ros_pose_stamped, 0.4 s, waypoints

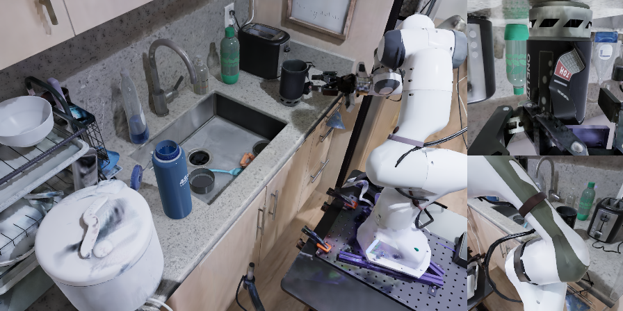R 474 -448 264, 91 42 -7, -42 91 -1, 72. Camera 49 772 1095, 39 -58 -71, -83 -56 0
pose: {position: {x: 0.4735, y: -0.4476, z: 0.2643}, orientation: {x: -0.160, y: 0.713, z: 0.142, w: 0.668}}
gripper: {position: 0.0720}

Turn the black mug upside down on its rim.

pose: {position: {x: 0.4990, y: -0.4413, z: 0.2552}, orientation: {x: -0.154, y: 0.726, z: 0.141, w: 0.655}}
gripper: {position: 0.0675}
